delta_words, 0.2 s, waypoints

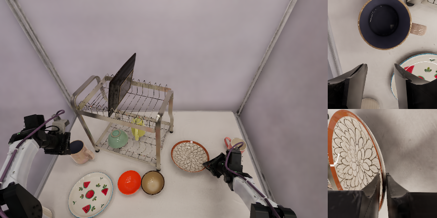R 215 815 378, -22 71 67, 54 66 -52, 6. L -479 709 402, 4 87 49, 100 -1 -5, 39. Camera 877, 0 72 69, 100 0 0

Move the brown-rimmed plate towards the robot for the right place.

R left 9 up 18 near 62 tipaway 2 ccw 15 tipleft 3 close 6 L left 25 down 17 away 45 tipnear 5 cw 3 close 1
